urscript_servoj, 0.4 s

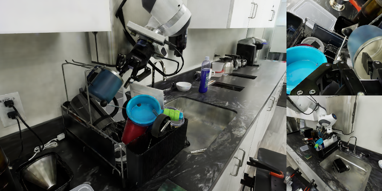R joints -7 15 2 -108 53 115 37, 635 107 289, 12 72 -69, 92 18 35, 33. Camera 254 534 465, 53 -77 -37, -83 -56 -1
servoj([-0.1169, 0.2618, 0.0268, -1.8889, 0.9218, 2.0148, 0.6402])
rq_move(159)

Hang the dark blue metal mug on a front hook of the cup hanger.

servoj([-0.1297, 0.2342, 0.0097, -1.8867, 0.9035, 1.9822, 0.6562])
